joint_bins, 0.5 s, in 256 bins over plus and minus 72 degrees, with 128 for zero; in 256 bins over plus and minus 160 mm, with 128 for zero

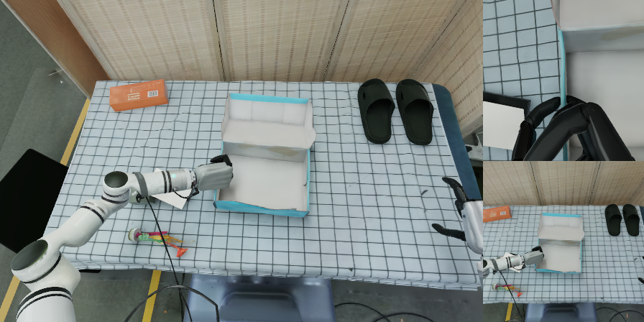R joints 8 -69 -6 -86 -85 103 -9, 325 -423 227, 56 51 -66, 76 0 65, 105, tips -30 65 141, -36 157 141, -34 81 86, -46 80 70, -60 81 56. L joints -39 -96 -57 -53 29 -49 175, 469 126 96, 37 7 -92, -11 -99 -12, 4, tips 24 96 106, 52 105 132, 45 79 82, 56 80 65, 68 77 50. Camera 144 0 879, 40 7 -91, 3 -100 -6

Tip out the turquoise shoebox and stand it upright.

128 128 128 128 128 128 128 255 128 128 128 128 128 128 128 128 128 128 128 128 128 128 128 126 120 124 146 126 116 138 0 128 128 128 128 128 128 128 128 128 128 128 128 128 128 128
